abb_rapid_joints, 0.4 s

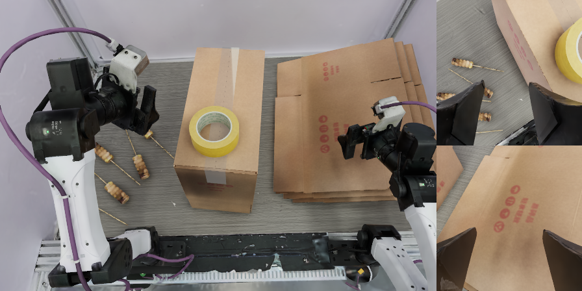R joints -2 40 39 -23 -15 -7, 271 -271 228, 89 24 -39, 27 -96 1, 84. L joints 4 71 109 -79 28 23, 247 256 408, 70 -42 -57, -53 -85 -2, 56. Camera -148 64 963, 47 4 -88, 0 -100 -5
T_ROB_R: MoveAbsJ [-1.7,39.7,38.9,-22.9,-15.5,-7.4], vmax, fine, tool0;
T_ROB_R: g_MoveTo 84.2;
T_ROB_L: MoveAbsJ [4.5,70.9,109.3,-79.2,27.9,23.2], vmax, fine, tool0;
T_ROB_L: g_MoveTo 56.1;

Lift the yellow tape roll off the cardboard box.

T_ROB_L: MoveAbsJ [-15.2,73.9,115.6,-79.1,21.3,15.3], vmax, fine, tool0;
T_ROB_L: g_MoveTo 54.1;
